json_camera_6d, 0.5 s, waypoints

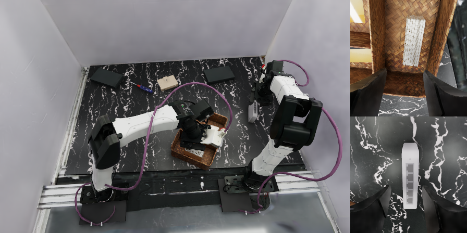R 398 -69 933, 8 12 99, 98 15 -10, 45. L 73 109 804, 37 55 74, -32 83 -46, 53. Camera 868, -1 -52 -86
{"right": {"position": [0.398, -0.069, 0.933], "rotation": [0.165, -0.980, 0.109, 0.983, 0.154, -0.102], "gripper": 0.045}, "left": {"position": [0.073, 0.109, 0.804], "rotation": [0.872, 0.067, -0.485, -0.319, 0.829, -0.459], "gripper": 0.053}}

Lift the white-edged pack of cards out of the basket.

{"right": {"position": [0.398, -0.077, 0.921], "rotation": [0.165, -0.983, 0.083, 0.982, 0.156, -0.102], "gripper": 0.046}, "left": {"position": [0.084, 0.119, 0.797], "rotation": [0.851, 0.136, -0.507, -0.408, 0.780, -0.475], "gripper": 0.052}}
